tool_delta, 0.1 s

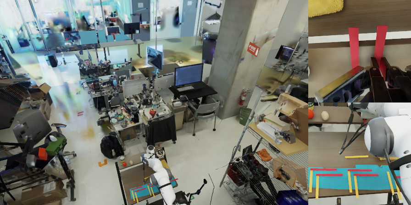R -76 1897 1438, -11 94 32, -95 0 -33, 11. Camera 2040, 0 57 82, 100 0 0

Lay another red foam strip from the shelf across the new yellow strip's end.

R508495471500501501489
